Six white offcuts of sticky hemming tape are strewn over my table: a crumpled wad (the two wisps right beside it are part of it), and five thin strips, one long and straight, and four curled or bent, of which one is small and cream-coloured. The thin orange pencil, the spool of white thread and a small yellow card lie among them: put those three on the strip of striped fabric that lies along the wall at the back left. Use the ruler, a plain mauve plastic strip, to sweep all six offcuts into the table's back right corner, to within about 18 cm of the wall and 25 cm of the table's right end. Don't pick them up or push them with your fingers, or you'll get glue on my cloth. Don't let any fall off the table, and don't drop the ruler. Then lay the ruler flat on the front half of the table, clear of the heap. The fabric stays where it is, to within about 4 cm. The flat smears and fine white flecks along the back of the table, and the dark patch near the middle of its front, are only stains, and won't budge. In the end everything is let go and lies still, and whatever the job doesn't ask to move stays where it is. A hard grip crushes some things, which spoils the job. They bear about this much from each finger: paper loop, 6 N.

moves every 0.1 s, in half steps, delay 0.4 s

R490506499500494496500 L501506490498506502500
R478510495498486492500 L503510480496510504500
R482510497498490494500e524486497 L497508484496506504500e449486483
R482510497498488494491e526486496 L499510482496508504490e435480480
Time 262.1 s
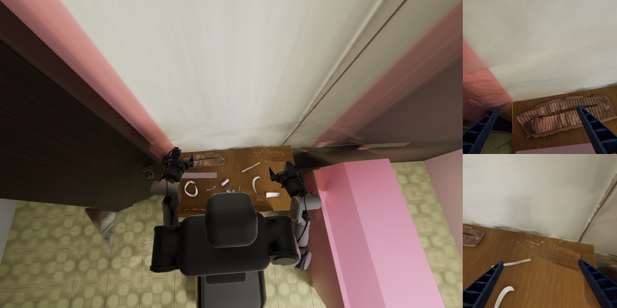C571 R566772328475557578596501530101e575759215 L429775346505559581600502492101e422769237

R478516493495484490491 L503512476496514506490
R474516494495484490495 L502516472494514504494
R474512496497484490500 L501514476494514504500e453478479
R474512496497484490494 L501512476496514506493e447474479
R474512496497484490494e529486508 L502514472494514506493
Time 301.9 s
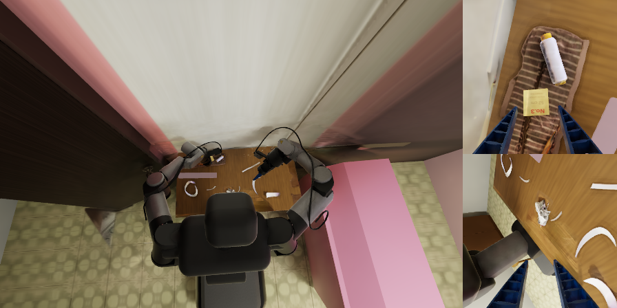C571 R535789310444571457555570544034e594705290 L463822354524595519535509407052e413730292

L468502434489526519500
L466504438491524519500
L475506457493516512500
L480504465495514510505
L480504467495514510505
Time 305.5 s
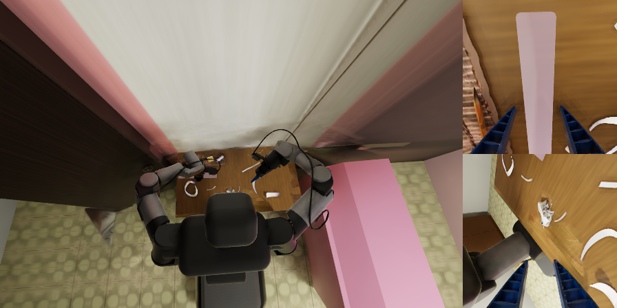C571 R530791307444571456555571544034e593705291 L448829327500600500500500400057e407727290

R485508485 L500504498500500500463
R481510481 L500502498500500500463
R483508483 L500502498500500500476
R485508483 L498502498500500500484
R481510481 L498502498500500500484
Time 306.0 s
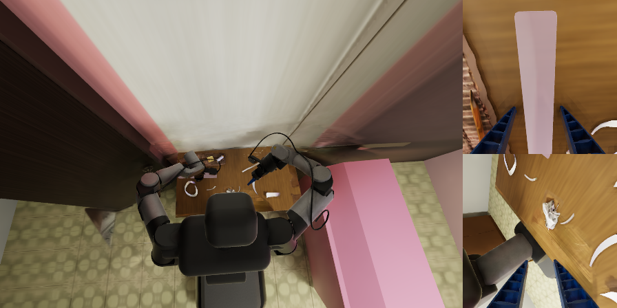C571 R526792304444571457555571544034e593705291 L448830327500600500500500400044e407727290

R483508483 L500502498498500500484
R483508483
R481510481
R483508481 L498490498
R487508485 L498478498
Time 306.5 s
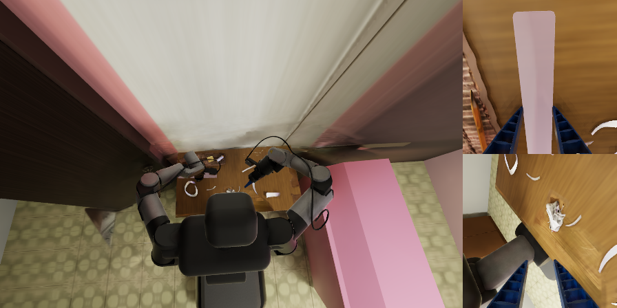C571 R521794300444571457555571544034e593705291 L448830327500600500500500400037e407727290

R489506487 L500470500
R491506488 L502468504
R494504492 L502472504
R496504494 L500474504
R498504494 L500476504
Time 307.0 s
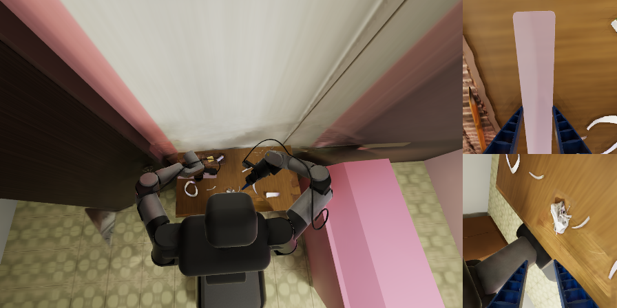C571 R517795297444571457555571544034e592706291 L447827326500600499500499400037e406726290

R498504494 L500476504
R498502494 L502478502
R498502494 L502480502
R498504494 L502484502
R498504496 L500484504
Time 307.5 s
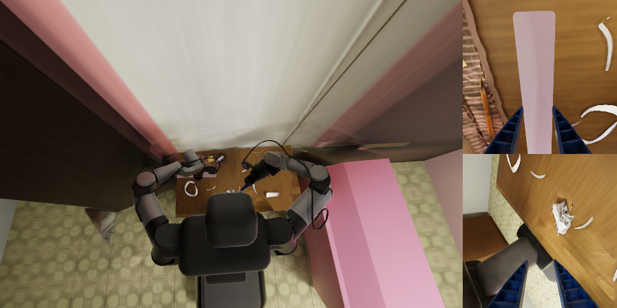C571 R516796297444571457555571544034e592706292 L447822326500600499500499400037e404723290

R498502496 L500484504
R498502496 L500488504
R498502496 L502488502
R498502496 L502488502
R498502496 L500486504
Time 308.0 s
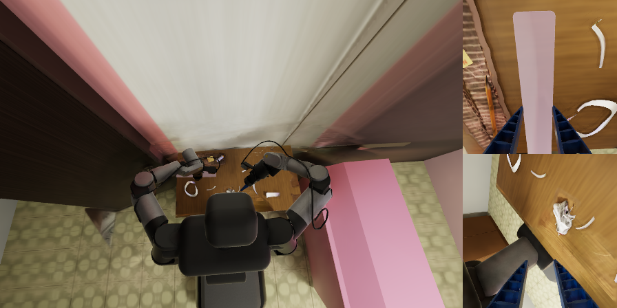C571 R516796296444571457555571544034e592706292 L447819327500600499500499400037e404721291

R498502496 L500486502e498480504
R498502496 L500484502e498480506
L500486504
L500488502
R498500498 L500486500
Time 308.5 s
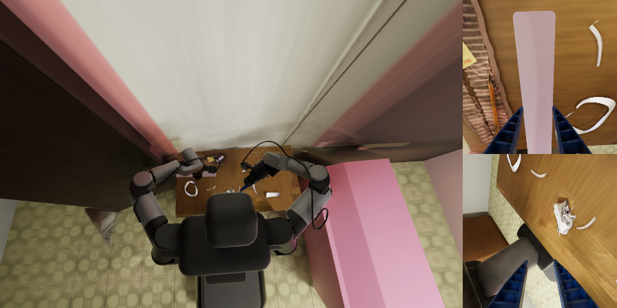C571 R516796296444571456555571544034e592706292 L447817326500600499500499400037e403720291

L500486502
L502490504
L502494502
L500496502
L500496502
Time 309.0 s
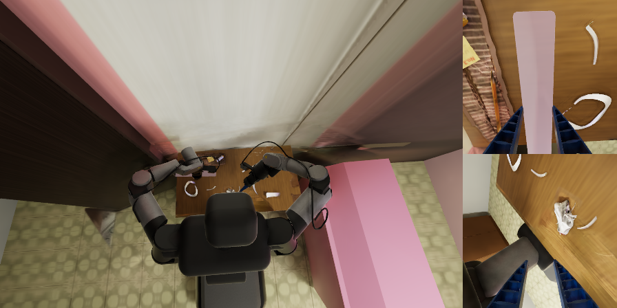C571 R515796295444571456555571544034e592706292 L447814327500600499500499400037e403717291

L500496502
hold
hold
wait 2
L508498494506506498490
L515496487510512495490
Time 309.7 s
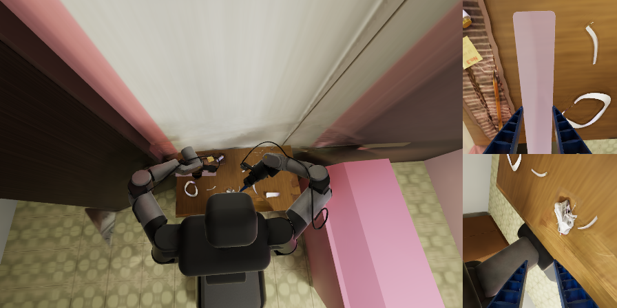C571 R515796295444571456555571544034e592706292 L447813327500600499500499400037e402716291

L521496481512514493490
L521498479512514493490
L521498479512516493490
L513500483508512496490
L513500483508510496490
L519500483512514493490
L523500477514516493490
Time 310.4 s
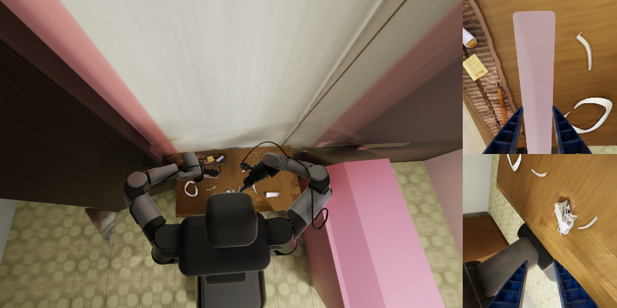C571 R515796295444571456555571544034e592706292 L453811324506599510488511401037e398715289

L515500481508510496490
L517500481508512496490
L519498483512514493490
L523498475512516493490
L515500481508512496490
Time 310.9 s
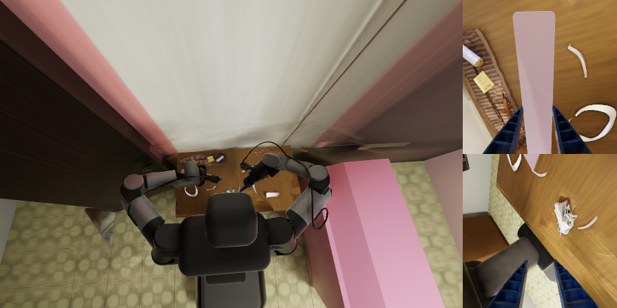C571 R515796295444571456555571544034e592706292 L457810320512598518478521405037e395716286

L517500481508512494490
L519498481512514493490
L521498475512516493490
L515500479508512496490
L515500481508510496490
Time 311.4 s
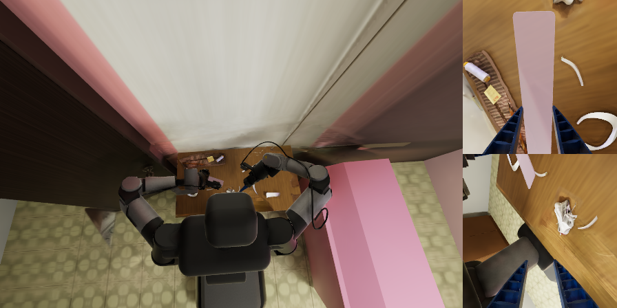C571 R515796295444571456555571544034e592706292 L462809317519594527468532411037e392717283

L521498479510514493490
L523498475512516493490
L515500481508512496490
L517502479508510496490
L521498481512514493490
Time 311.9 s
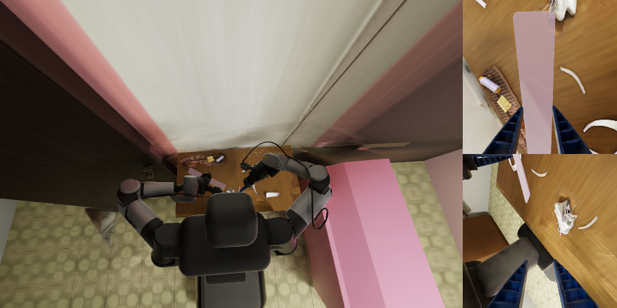C571 R515796295444571456555571544034e592706292 L467807313529589535459544420037e389719280

L522500473510516493490
L515500479506512496490
L515500479508512496490e489520477
L519496479512514493490e488524469
L525496475512514491490
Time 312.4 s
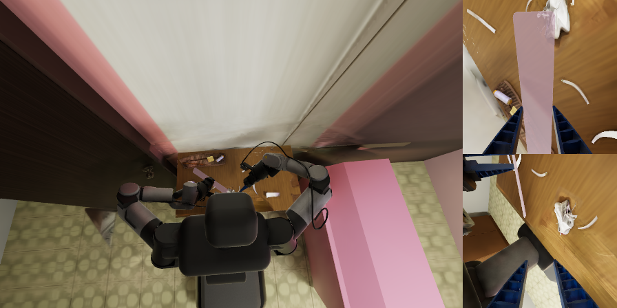C571 R515796295444571456555571544034e592706292 L472806309537584539452553430037e387722276

L517498483508512494490
R490498493 L515500481506512496490
R481496485 L517498481510512495490e490526467
R477494481 L521498477510514493490e489534457
R481494485 L519500479508510494490
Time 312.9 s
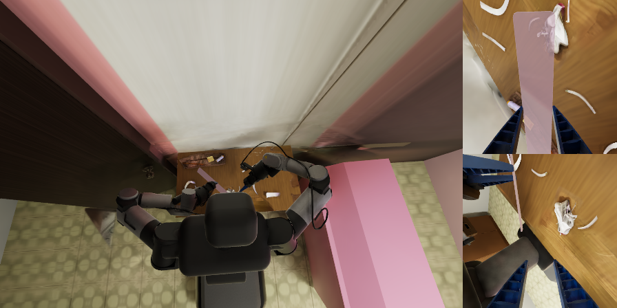C571 R515796295444571456555571544034e592706292 L476805305545579542448562441037e385726270

R481496485 L513498487506508496490
R479500483 L511498489504506496490
R477502481 L510498491504504498490e496524464
R477502481 L507500490502504498490
R477500481 L510500491502504496490
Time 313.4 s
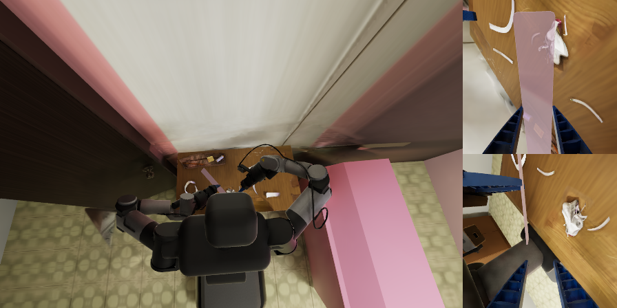C571 R510795292444571456556571544034e591706293 L480804302552573543445568452037e383731264

R479500483 L508500494504504498490e498518468
R483506485 L504502496
R485510487e498516500 L502502496
R487512489e498518498
R487510489 Le500518468
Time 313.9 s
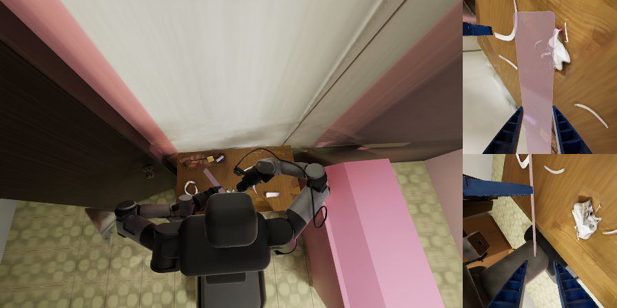C571 R504796287444571456555571544034e589707294 L482803300555571544444571457037e382735257

R489510491 Le502522462
R491508490
R491508490
R493508490
R494508492 Le504522464
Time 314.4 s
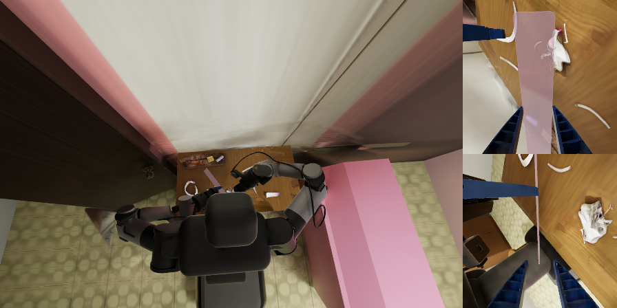C571 R501798285444571457555571544034e588709295 L482804300556571544444571457037e383738253

R496508492 Le506524458
R496508494
R496510494
R496510494
R496508494 Le506518468
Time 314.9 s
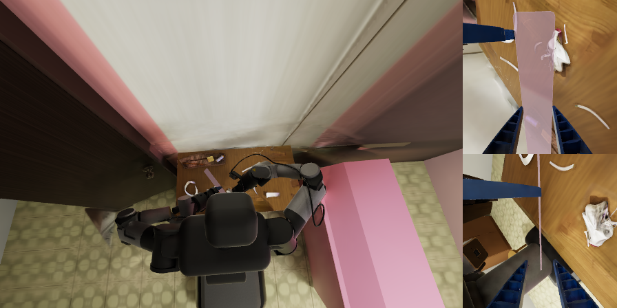C571 R499800283444571456555571544034e586711295 L482804300556571544444571457037e383740249

R496508494 Le508522463
R496508494e502514496
R496508494e502516496
R494508494
R496506496 Le508516471
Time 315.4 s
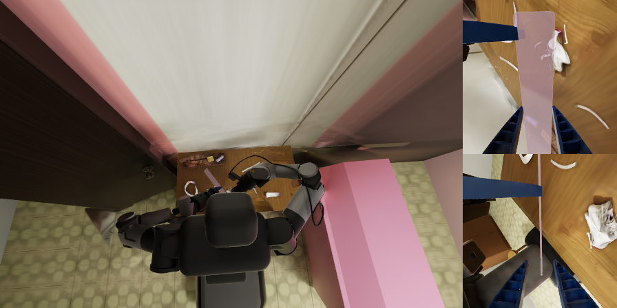C571 R498802282444571456555571544034e585712296 L482804300556571544444571457037e384743245

R500502500500502500466 Le508514473
R502502500500502500466
R502502500498502498479
hold
hold
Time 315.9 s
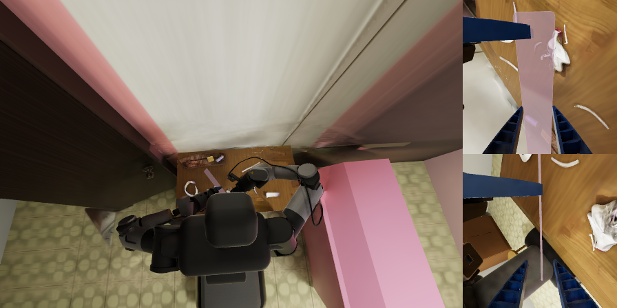C571 R497803281444571457555571544021e585714296 L482804300556571544444571457037e385744243

hold
hold
hold
hold
hold
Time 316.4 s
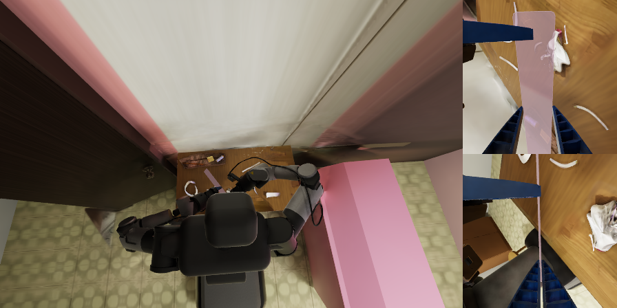C571 R497803281444571457556571543002e585714296 L482804300556571544444571457037e385745242

R500500500500500500504 L498498500500500500520
L498498500500500500520
L500498500500500500515
hold
L496490492
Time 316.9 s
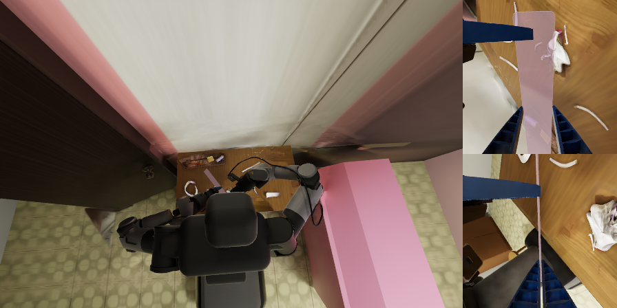C571 R497803281444571456556571543002e585714296 L482804300556571544444571457041e385745241

L487482489
L481480487e488488471
L483482489e492492468
R492500500 L480486493496498498500
R486502499 L474488500494498500500
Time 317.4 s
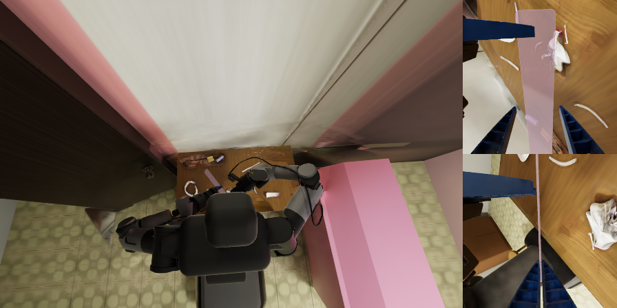C571 R497803281444571456556571543002e585714296 L480801298556571544444571457055e383743240

R484502497500500502500 L474486504494498500500
R484502499 L476484503494498500500
R484502499498502502500 L474484504494498500500e484472503
R482502497 L474482504494498500500e484470501
R486502497 L478486503
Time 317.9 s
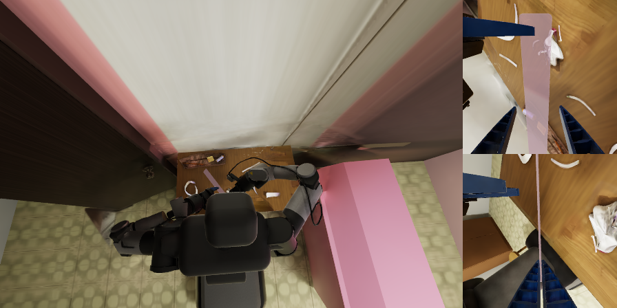C571 R495803281444570457556571543002e584715296 L475798297555572541444569454055e380738237

R482504495498500502500 L478490505494498500500
R476504497 L476494507490496501500
R470504496496502502500 L475492514492496502500
R470504496e484522503 L473492514492496502500
R470504498498504502500 L473492514492496500500
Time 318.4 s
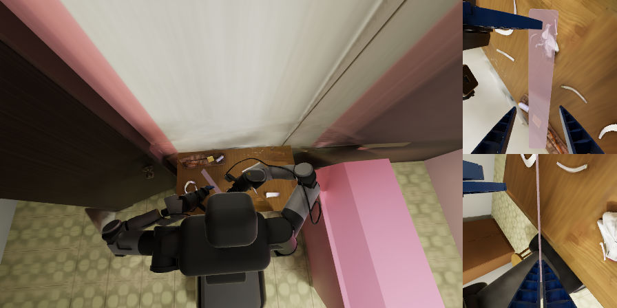C571 R491804281442569456555572541002e581717297 L469795297554575538445566448055e376730239

R470502494 L471492514492496500500
R470504496496502502500 L471492514492498500500
R480502497 L479494513
R480504497498500502500 L479494513496498502500
R474504496498502502500 L477494509492496502500
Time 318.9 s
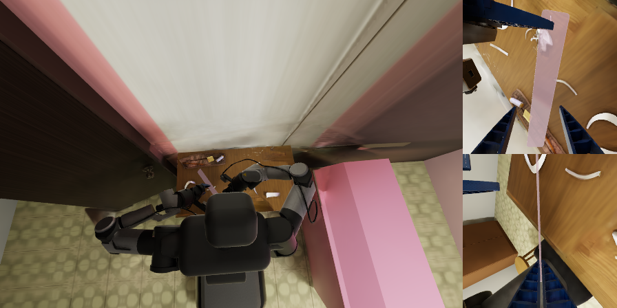C571 R483805280440567457555574539002e577720298 L463794299552579533446560441055e373722242

R470502494 L473492514492496502500
R472504494496502502500 L473492514492496500500
R472504496 L473492516494496500500
R472504496498502504500 L473492514492496502500
R470504496 L473492514492496502500
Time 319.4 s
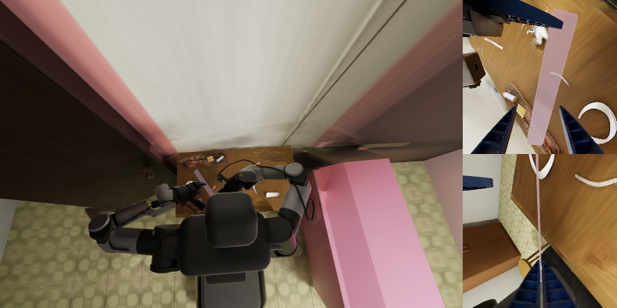C571 R477805279438565456555576536002e573723299 L457793301551582528447555436055e371715245

R478504497498502502500 L477492513494498500500
R476502495 L477494511494498500500
R474504494498504500500 L475492512494496500500
R469504492 L473492514492496502500
R473506492 L473492514492496502500
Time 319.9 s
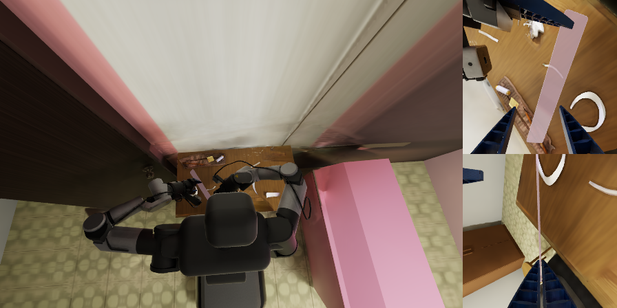C571 R469806279436563456553577534002e568726300 L450791303550584522448549430055e370708246

R472504494500502500500 L473492514492496500500
R472504494 L471494512492496502500
R472504494500502500500 L471492514492496502500
R478504495e486510499 L479492511494498500500
R480504493502502498500e486508499 L477494511494496500500
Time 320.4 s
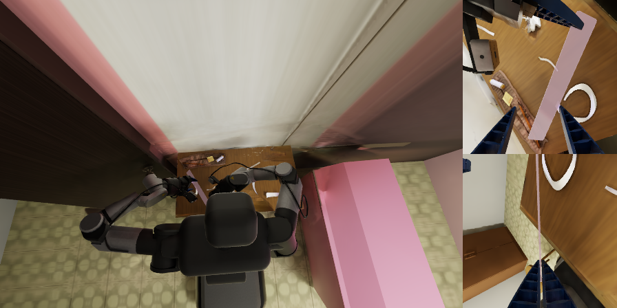C571 R463807277435563457554578532002e563728301 L445790305549586517450544425055e370705247

R475504489500504498500 L475494512492496502500
R473502486500502500500 L473492514492496502500
R473504488502502498500 L475490514492498500500
R473506492502504498500 L473492512492496500500
R473506490 L475492514492496500500
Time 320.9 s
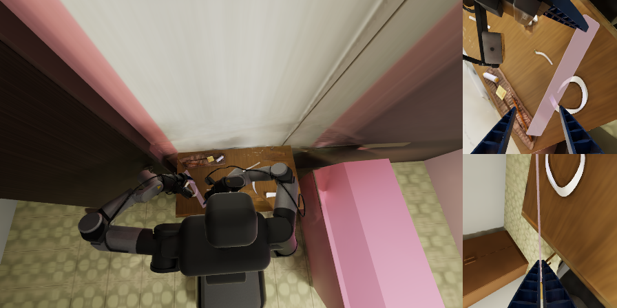C571 R456808276434563459556577530002e558729302 L438789306547587512452537421055e370703248

R473506490502502498500 L475492512492496500500
R479504491 L481494511494498500500
R481504491504500498500 L479494511494498500500
R477506491502502496500 L479492511492496500500
R473506490502502498500e468500500 L475492514492496502500
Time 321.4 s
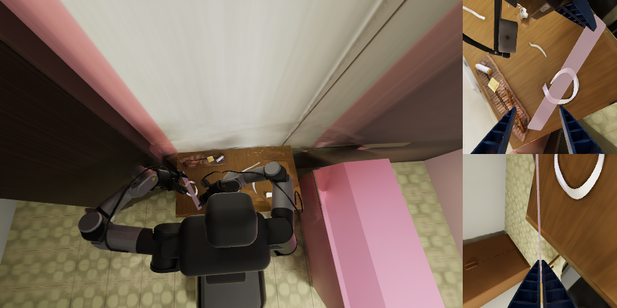C571 R449809274434564462558576528002e551728303 L431787308546588506454530417055e371703249

R473508492502502498500e472502498 L475492514492496500500
R473506490502504498500 L475492512492496500500
R473506488 L475492512492496500500
R475508489504500498500e462490500 L477492511492498500500
R482508493 L481494509494498500500
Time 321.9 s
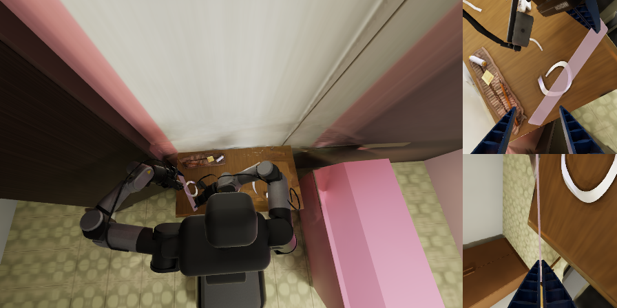C571 R443810272434566464560575527002e543726304 L425786310545589501455523414055e371704252

R490514497 L481494509492498500500
R494524498502502498500 L477494509490496501500
R496530494 L475492514492496500500
R496530494e503538484 L477494511492496500500
R496528498e511546481 L479494509492496500500
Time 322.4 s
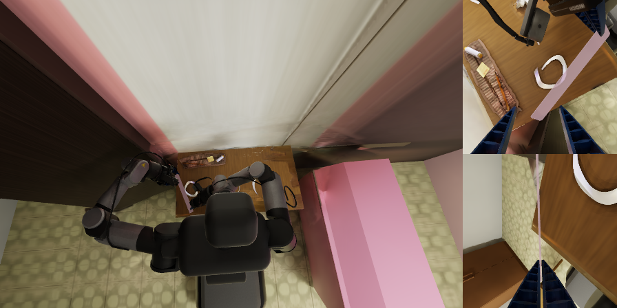C571 R437812270434568467562574528002e536726303 L419784312545589495457516411055e372706255

R494522494 L480494507492498500500e507486520
R496520494 L482494507494498500500e505482520
R498518494 L481494509496498502500
R498514496 L484496507496498502500
R498512496e509526485 L488496507496498500500
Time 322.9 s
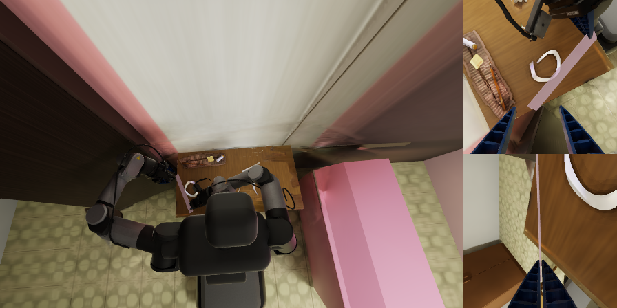C571 R436818270434568468563573527002e536732300 L414783314545589489459509409055e374707259

R500512496e511528483 L488496505496498500500
R500512496 L488498505496498500500e507484516
R502512500 L490498505e507480516
R500510498 L486496507496498502500
R500508496 L490496507
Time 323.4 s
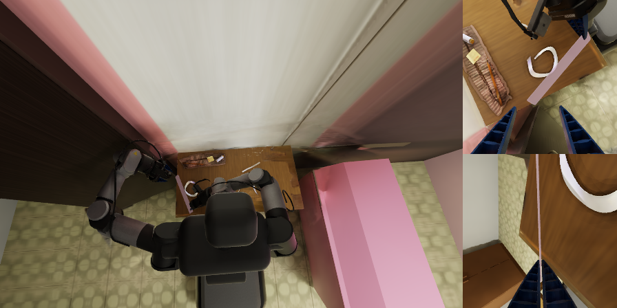C571 R435822269434568468563573527002e536737297 L409782315544589486461505408055e375705262

R500508496 L492498504496498500500
R500510498e507520488 L490498505
R500510498e507520486 L490498505498500500500e507484514
R500508496 L490498505496500500500e507480514
R502508496 L490498505
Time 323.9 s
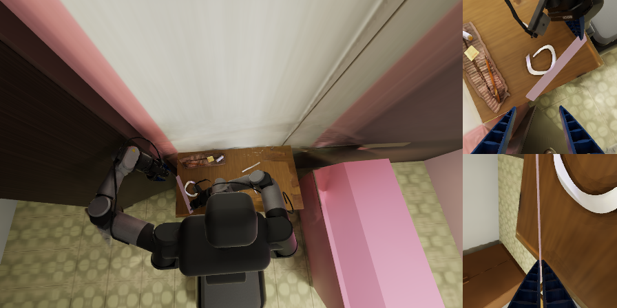C571 R436824269434568468563573527002e537740295 L407781316544588484462502408055e376703265

R502510496 L498498504
R500512498
R500510498
R504508496 Le500486500
R506508496 Le500486500
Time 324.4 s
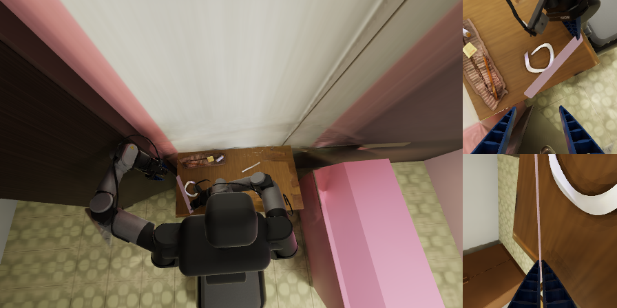C571 R436826269434568468563573527002e537743293 L405781317544588482462500407055e377701267

R506508496 L496498502
R506508498
R506508498
R506508498
R508508498
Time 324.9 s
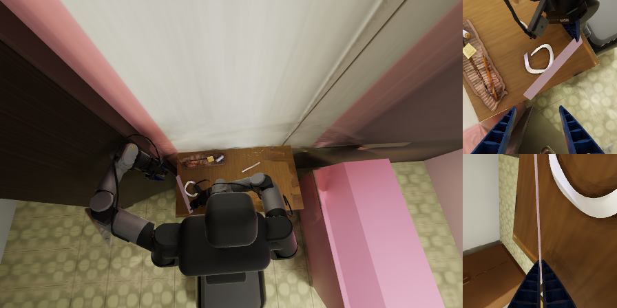C571 R435826269434568468562574527002e537744293 L406781317544588482462500408055e378700268

R508508498
R506508496
R506506498
R506506498
R506506498
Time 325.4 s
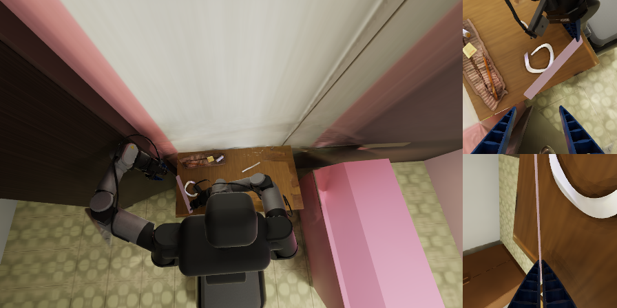C571 R435826269434568468562574527002e537744292 L405781317544588482462500407055e378700268

R506506498
R508504498
R510500497
R512496497
R510494501
R518496503
R524496505
R528498504500500498500
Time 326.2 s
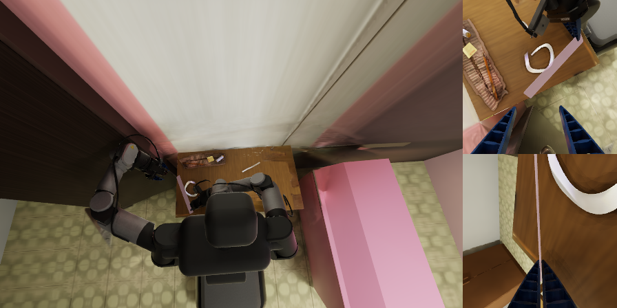C571 R436826269434568468563573526002e538743293 L405781317544588482462500407055e378700268

R516498503
R516496503e522504497
R524496503e530506496
R528496502
R524496503500500500500
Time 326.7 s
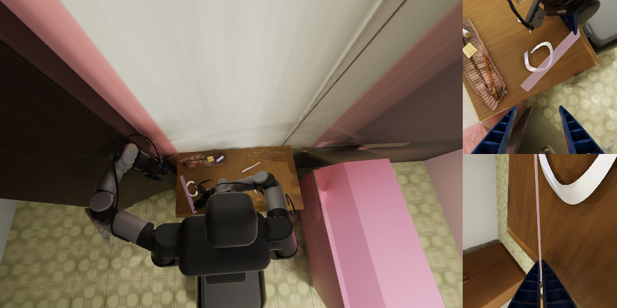C571 R441826269435569467564572526002e543742295 L405781317544588482462500407055e378700268

R524496503
R526496500500498498500
R528498502
R524496503
R524496503
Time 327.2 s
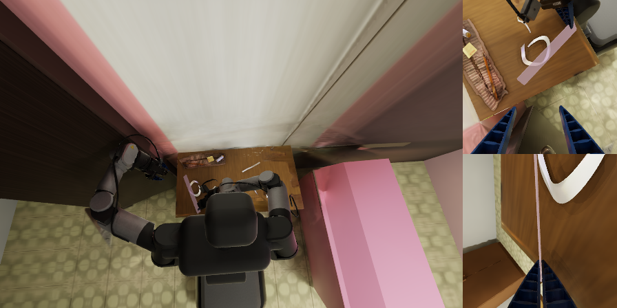C571 R448826269436570467564572527002e548742295 L405781317544588482462500407055e378700268

R526496500
R528498502500500498500
R526498500
R524496503e528502492
R526496502e530504492
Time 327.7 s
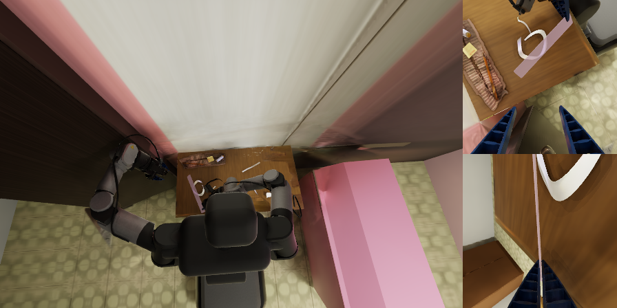C571 R455826270437570467565571528002e554740295 L405781317544588482462500407055e378700268

R526496502
R524496503500500500500
R524496503500500496500
R526496500502498496500
R528496502504498496500
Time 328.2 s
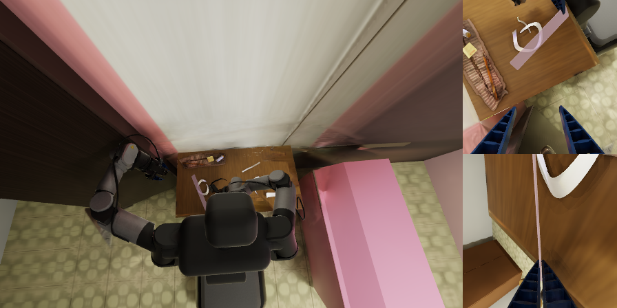C571 R462826270438571467566570528002e560740295 L405781317544588482462500407055e378700268

R526496502
R526496502502498496500e520494497
R526496502504498492500
R526496502504500492500
R526496502504498494500
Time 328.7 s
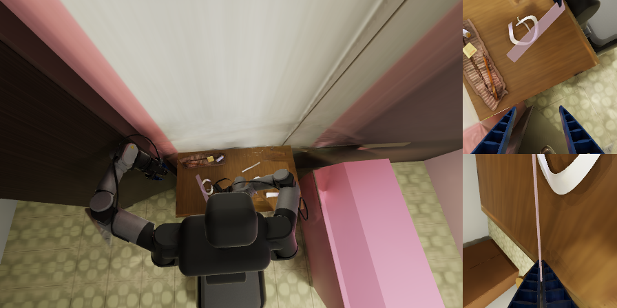C571 R469826270441574467568567529002e565737295 L405781317544588482462500407055e378700268

R526496504504500494500e522498493
R528496502504500492500e523502489
R526496500502500494500
R522496501502498494500
R514496501
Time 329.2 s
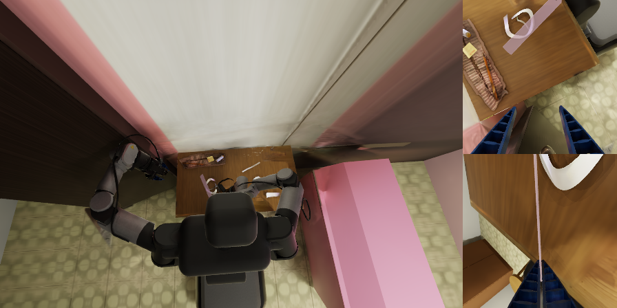C571 R477826271447579469573561532002e569735295 L405781317544588482462500407055e378700268

R512496503502500498500e517510485
R516496503504500496500e521514481
R514496499
R512496499500500498500
R512496501502500496500
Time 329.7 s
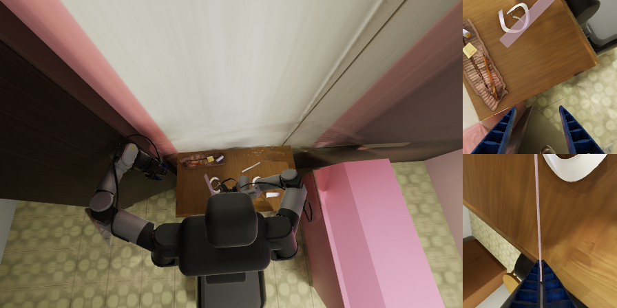C571 R482826271452582470575557533002e572735294 L405781317544588482462500407055e378700268

R512496503e513512485
R510496503502498498500e515516479
R504496500
R504496500500500500500
R506496502502500498500
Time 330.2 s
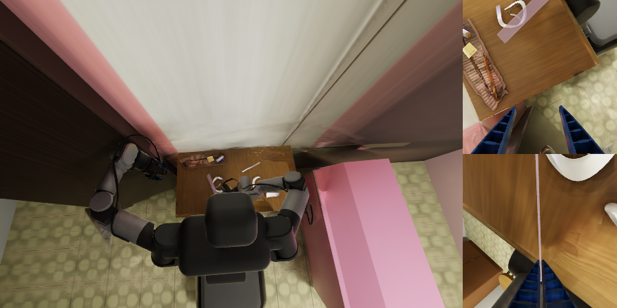C571 R486825271455584471577553535002e576736291 L405781317544588482462500407055e378700268

R508496502e509512483
R508496502502500498500e511516479
R506496500
R504496502500500498500
R506496504
